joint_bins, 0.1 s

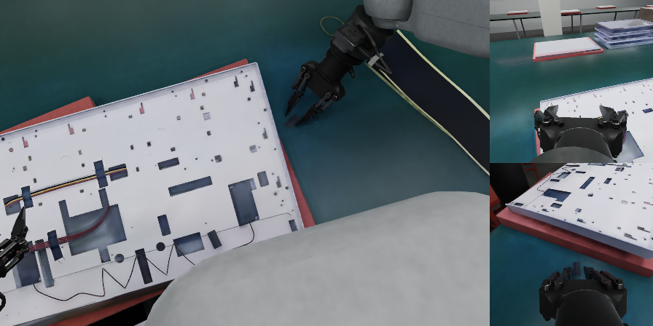R joints 14 39 -91 75 33 27 -56, 366 -180 13, -31 56 -77, 87 50 1, 29. L joints 115 -69 -73 -136 -24 33 32, 303 334 214, 80 -22 -56, -27 -96 0, 89. Camera 110 -7 1065, 18 -5 -98, -28 -96 0

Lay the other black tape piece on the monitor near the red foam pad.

128 128 128 128 128 128 128 80 128 128 128 128 128 128 128 255
